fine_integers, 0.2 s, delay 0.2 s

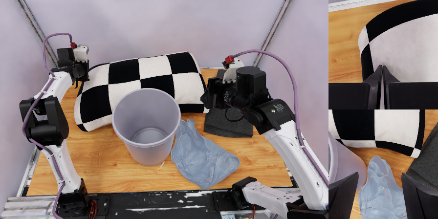R 290 -182 316, 81 34 -49, 28 -94 -19, 64. L 566 354 153, 79 -5 -61, -13 -99 -8, 0. Camera -147 0 868, 57 -2 -82, -3 -100 1
29006,-18221,31641,-24618,-2280,-13855,6362,56585,35420,15294,-27940,2320,-13858,0

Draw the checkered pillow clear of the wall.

31497,-22406,30677,-23919,234,-13848,6336,55834,34889,15657,-29975,1192,-13283,196
